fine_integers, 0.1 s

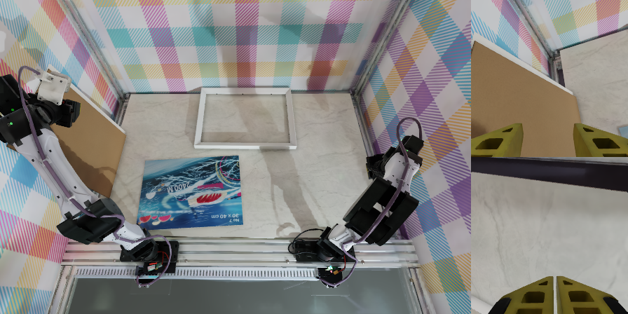R 263 -489 107, 37 -5 -93, -92 -10 -37, 0. L 335 481 413, 82 14 -56, -9 -93 -36, 36. Camera -167 -23 960, 50 3 -86, 0 -100 -3
26255,-48910,10653,-21335,19416,-4651,0,33496,48092,41336,-25202,3563,-12935,3647

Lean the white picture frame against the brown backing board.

26112,-48855,10681,-21356,19433,-4562,0,35367,45520,39068,-25255,2986,-12959,4158
